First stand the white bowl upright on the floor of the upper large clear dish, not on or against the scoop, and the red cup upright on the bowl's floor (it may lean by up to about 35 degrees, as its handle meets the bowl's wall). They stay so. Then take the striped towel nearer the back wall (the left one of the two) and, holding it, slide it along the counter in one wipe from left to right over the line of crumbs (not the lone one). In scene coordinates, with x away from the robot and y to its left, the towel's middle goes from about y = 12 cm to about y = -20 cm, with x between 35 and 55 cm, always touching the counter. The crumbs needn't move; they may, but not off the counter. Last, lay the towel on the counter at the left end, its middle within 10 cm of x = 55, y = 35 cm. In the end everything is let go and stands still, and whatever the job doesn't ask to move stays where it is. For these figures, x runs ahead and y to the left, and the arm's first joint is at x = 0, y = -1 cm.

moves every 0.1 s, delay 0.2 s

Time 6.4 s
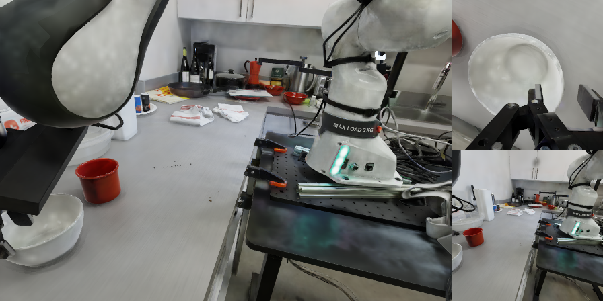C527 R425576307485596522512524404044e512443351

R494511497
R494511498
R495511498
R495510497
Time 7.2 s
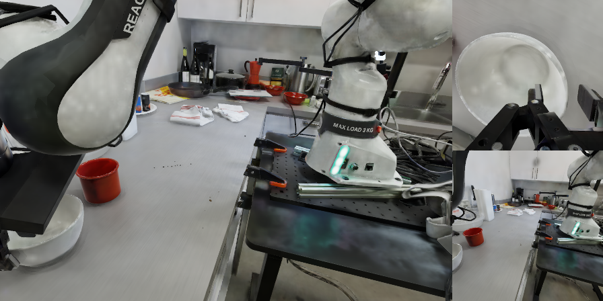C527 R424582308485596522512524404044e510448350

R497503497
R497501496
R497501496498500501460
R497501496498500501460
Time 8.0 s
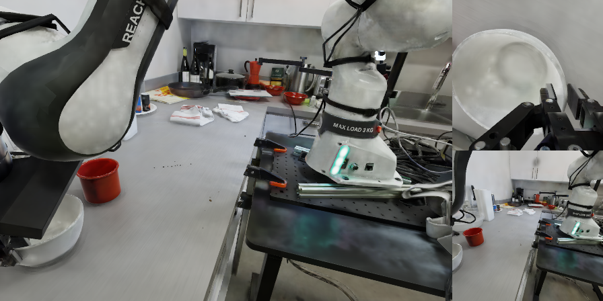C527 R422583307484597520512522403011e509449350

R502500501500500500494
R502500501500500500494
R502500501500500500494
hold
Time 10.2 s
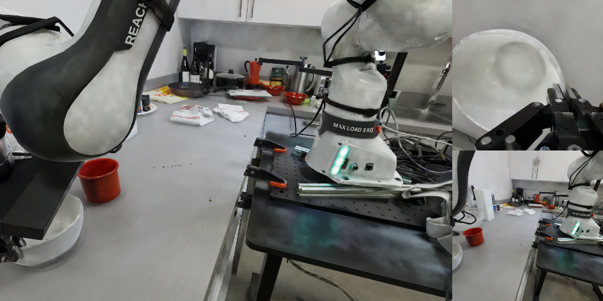C527 R423583307483597520512522403006e510448350

R497430503
R492416512
R494430512
R493433521
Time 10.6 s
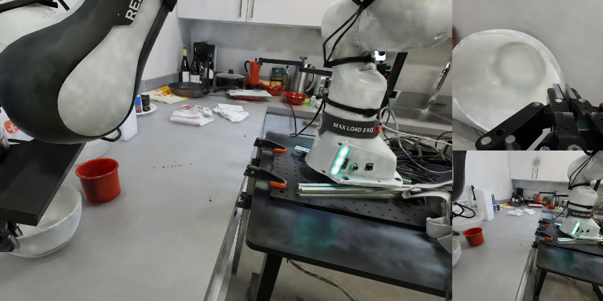C527 R422573307482596520510522403006e512443352

R490449529500498497494
R486459536499498497494
R482465539499498497494
R480474542499497498494
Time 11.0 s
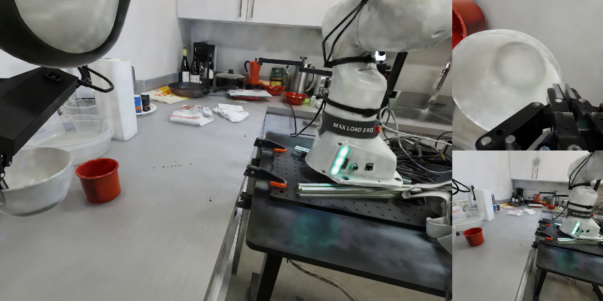C527 R419558315482596521509523403006e517436356

R479479542499497498494
R479483541499497498494
R477486540499497499494
R475486540498497499494
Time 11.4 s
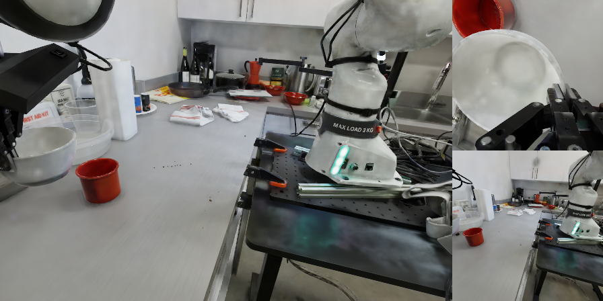C527 R414556329484596521509523403006e517434362

R473487539498497500494
R471487539498497500494
R468488539498497501494
R466488538498496501494
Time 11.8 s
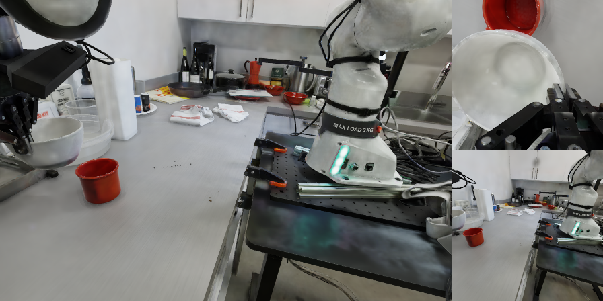C527 R409556342485596522509524403006e515434366

R464489538497496501494
R462491538497496501494
R461492538497497501494
R460493539498497501494
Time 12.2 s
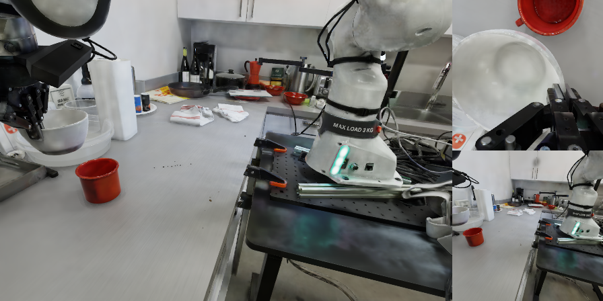C527 R404555356485596522509523403006e514435371

R460494539498497501494
R459494538498497501494
R459495539498496501494
R459495540498496501494
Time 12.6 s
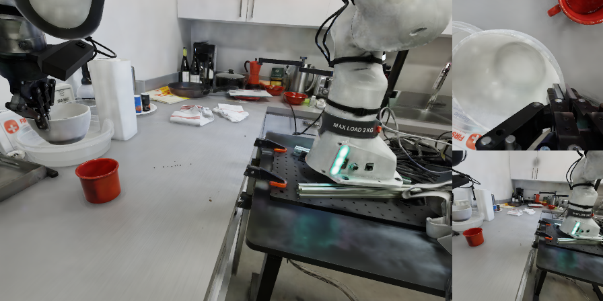C527 R398556369485596522509523403006e511438375

R459496540498497501494
R459498541498497501494
R461499538498497501494
R464500534498497501494
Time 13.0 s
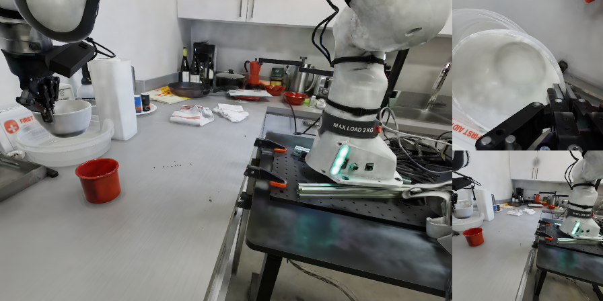C527 R391557381485596521509523403006e508442379

R467499528498497501494
R472496518499497501494
R474495514499497501494
R476494512499497500494
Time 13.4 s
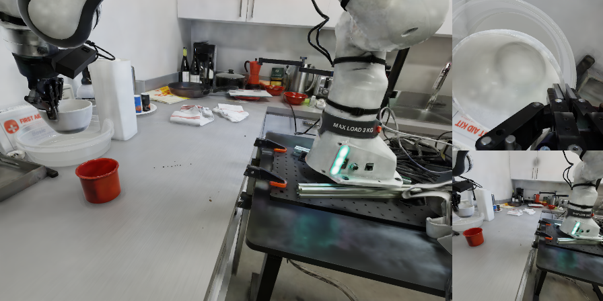C527 R386560391484596521509523403006e505447383

R478494512499497500494
R479493513498497500494
R480493513498497500494
R481493512498497500494
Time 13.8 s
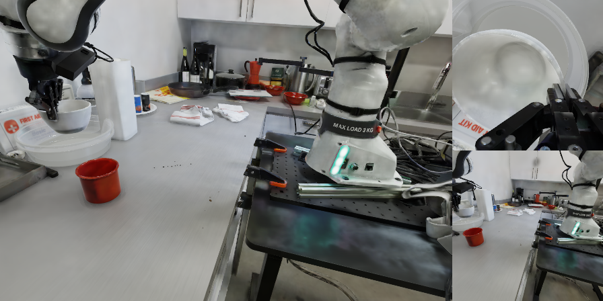C527 R384561394484596521510523403006e503450384

R481493511
R482493510
R483492508
R484491505
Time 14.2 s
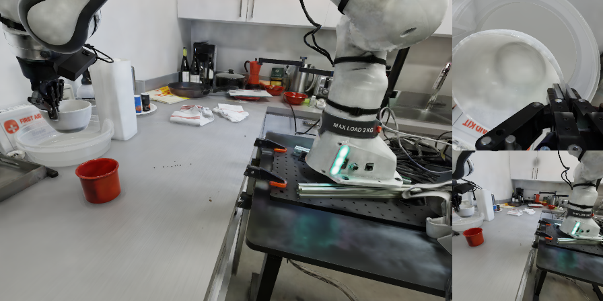C527 R382562397484596521510522403006e502451385

R486490504
R487490502
R487490502
R487490502
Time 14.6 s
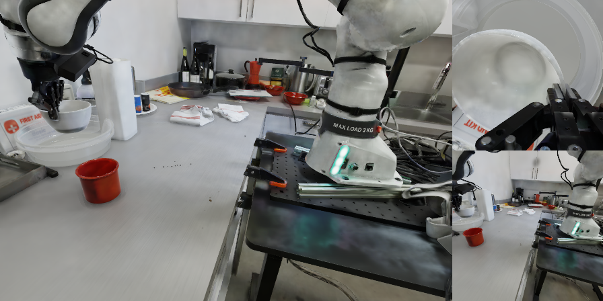C527 R381562398483596521510522403006e501453386

R487490502
R488490502
R491493501
R495496500
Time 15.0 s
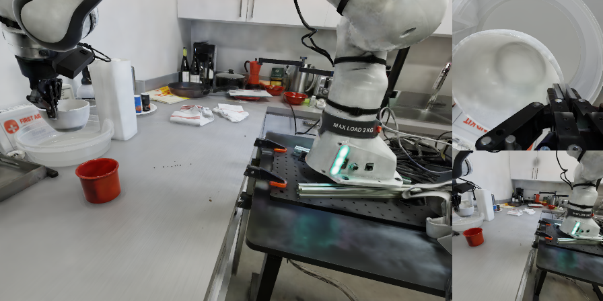C527 R380561398484597519512521403006e501454386

R498499499
hold
hold
hold
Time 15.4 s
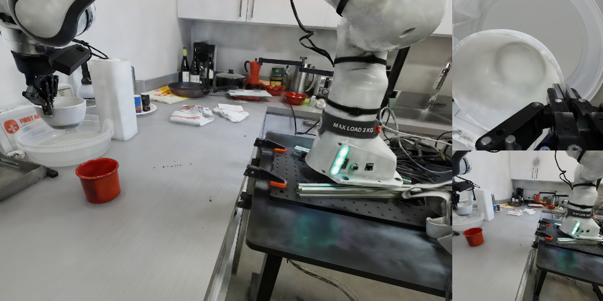C527 R378560398483597519512521403006e500455386

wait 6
R502510501
R504520501
R504530501
R503534501
R501533502
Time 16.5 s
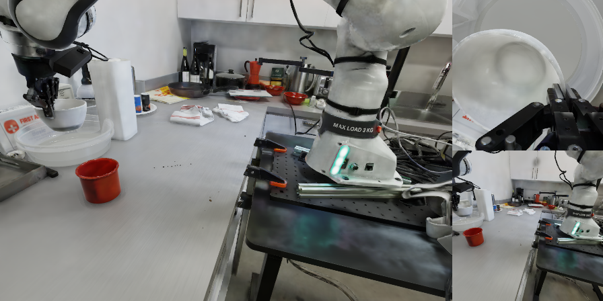C527 R379563398484597518513520403006e500456386

R500526502
R499520502
R497515502502501502494
R497512502502501502494
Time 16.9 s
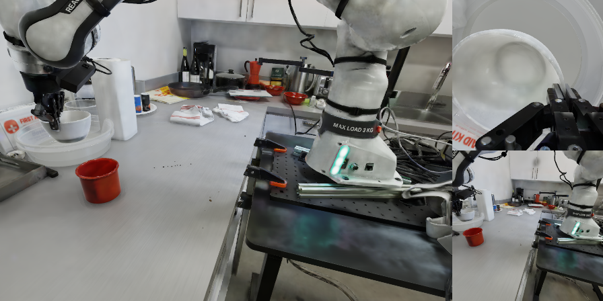C527 R380572398485597518513520403006e498459387

R496511502502501503494
R495511502502501503494
R495511502502501503494
R496511502502502502494
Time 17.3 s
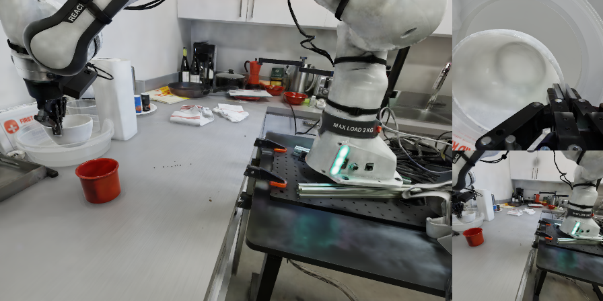C527 R380575398485597517514519403006e498461387

R495508501502502502494
R495505501502502502494
R495504501502502502494
R495504501502502502494
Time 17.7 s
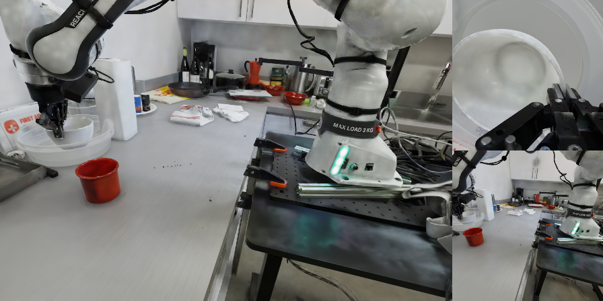C527 R381577398485597517514519403006e497462387

R495504501502502502530
R495504501502502502530
R495504501502501502527
R498506501502501502518
R500506501501500501509
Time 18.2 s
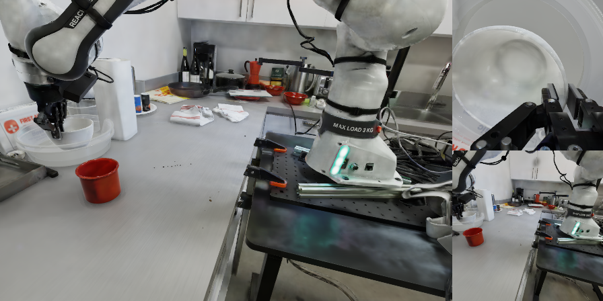C527 R379576398484597518512521403027e497462386

R501505501
R501503501
hold
hold
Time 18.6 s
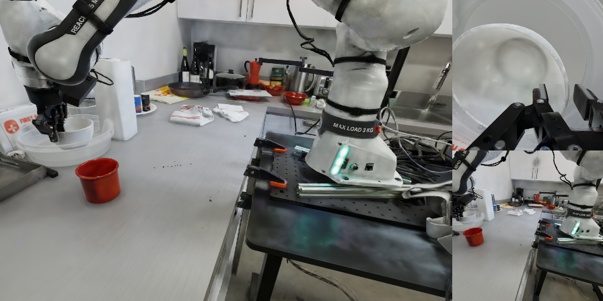C527 R379578398483597520512522403036e497463386

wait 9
R501499499
R501499499
R501499499
hold
hold
hold
hold
R503487497
R506474495
R514458487
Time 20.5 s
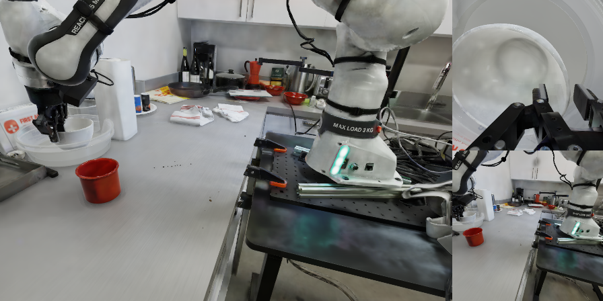C527 R379578398483597519512521403036e497462386

R525447481499498498500
R539456474498497496500
R549469469497496495500
R553484469496495495500
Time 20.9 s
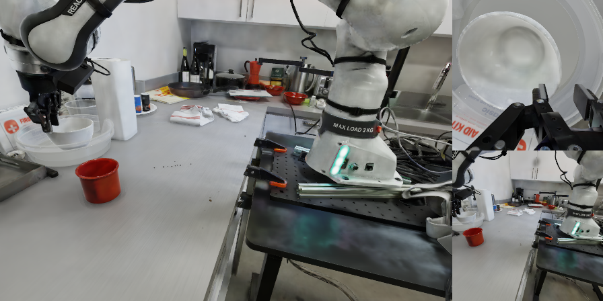C527 R379565394480596518513521403036e500455385

R555495469496495495500
R554500469495495496500
R551502470495495497500
R550502469494494497500
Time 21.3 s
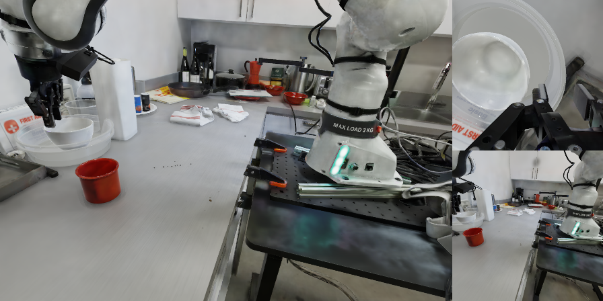C527 R391561384483598514518517403036e507444384

R550500469494494497500
R549499470494494498500
R548498470494495498500
R548498470494495498500
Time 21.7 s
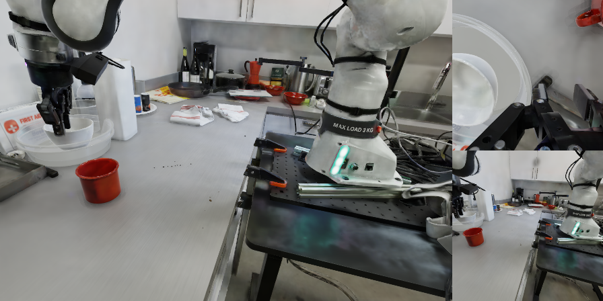C527 R403563375485598509525513404036e512437383

R547498471494495497500
R547498472494495497500
R543498474494495498500
R539498478495496498500
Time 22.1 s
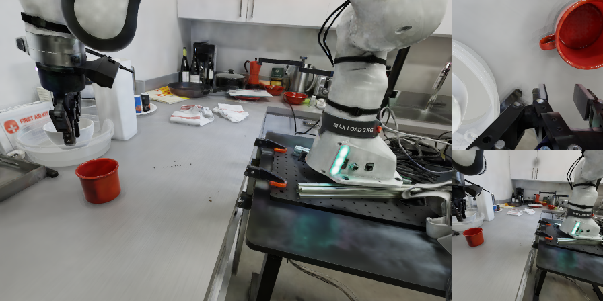C527 R414563365487599504530508405036e517432382

R533498482495497499500
R524497490497498499500
R520497492497499499500
R517497494497499499500
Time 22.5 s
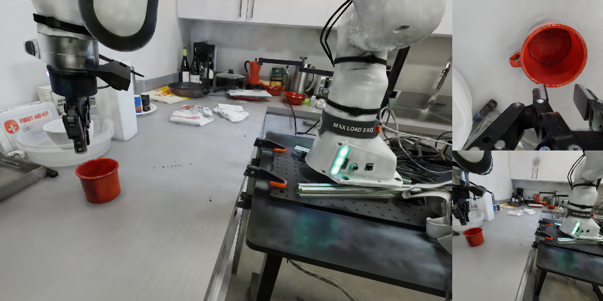C527 R423564358489599500535504406036e520429381

R515497493497499499500
R514497493497499500500
R512497494
R512497495497499500500
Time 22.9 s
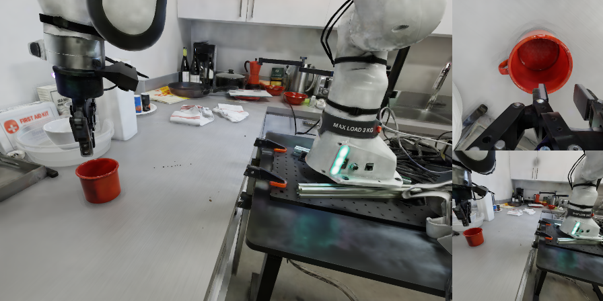C527 R427564356490600499536503407036e522427381

R512497495
R511497495
R508497497
R506497499
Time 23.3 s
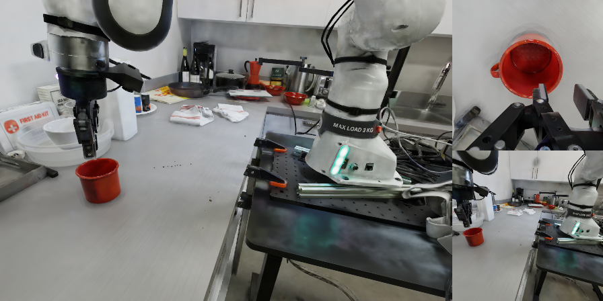C527 R430564354490600498538502407036e523426381

R504497500
R503497501
R503497501
R503497501
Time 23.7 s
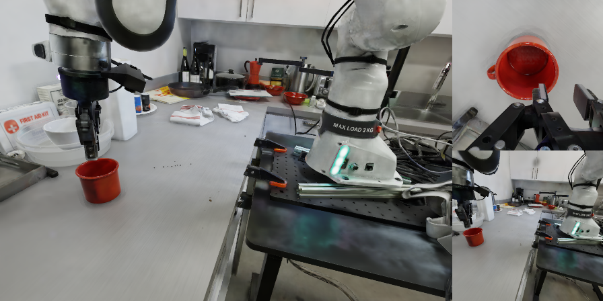C527 R430564353490600498538502408036e523426381

R503497501
R502498502
R501499502
hold
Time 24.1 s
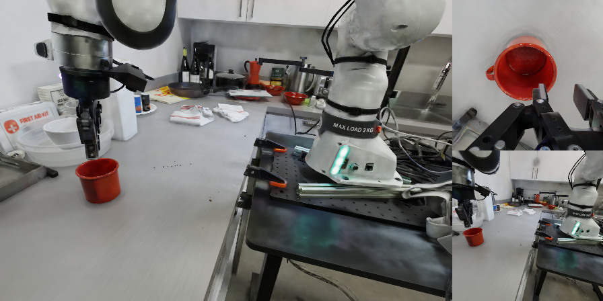C527 R431563353490599496537500407036e524425380

hold
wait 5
R498512497
R497523496
R496533495
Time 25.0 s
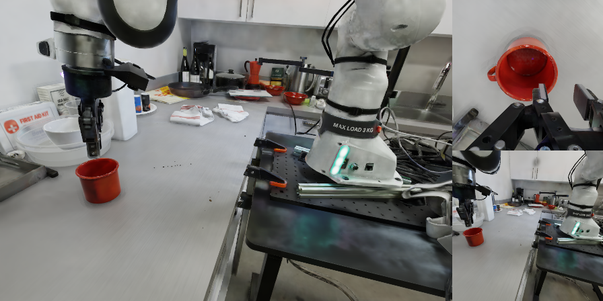C527 R431563354490599496537500407036e524426380

R495537495
R493535496
R492526497
R490521497
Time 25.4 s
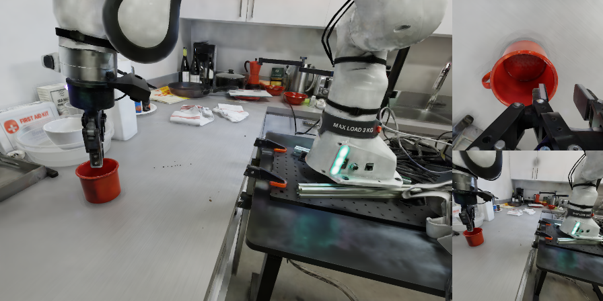C527 R432571353490599495538499407036e521428380

R489518497
R489516497
R490516496
R490516496
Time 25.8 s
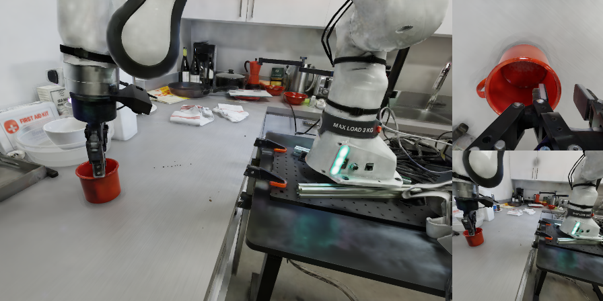C527 R432575353490599495538499408036e518431380

R491514497
R491514497
R491514497
R491512497
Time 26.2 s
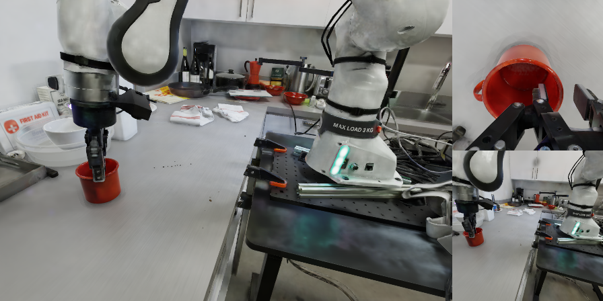C527 R431578353490599495539499408036e516433380

R492510497
R492508497
R492507497
R492506497501502500464
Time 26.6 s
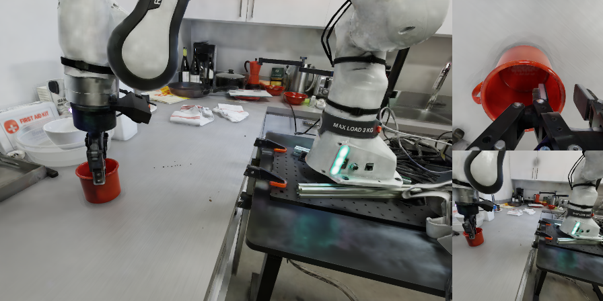C527 R431579353490599495539499408036e515434380

R492506497501502500464
R494506497501502500468
R496505498501502499478
R498503499500501499488
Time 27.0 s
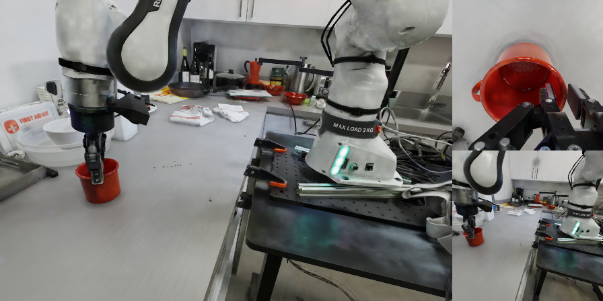C527 R430580352490599496538500408012e514434379

R500502500500500499495
R502502501500500499495
R503502500500500499495
R503502500
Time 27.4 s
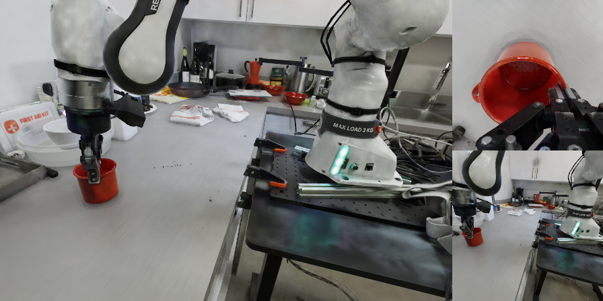C527 R429580352490599496537500407005e514435379

R503502501
R503502501
R503502501
R503502501
R503502501
R503502501
R503502500
R503502500
R503502500
R503502500
R503502500
R503502500
R503502500
R503502500
R503502500
R503502500
R503489500
R502477500
R501455502
R499435502
R490417508500500503495
R489427508500498504495
R486425513501498505495
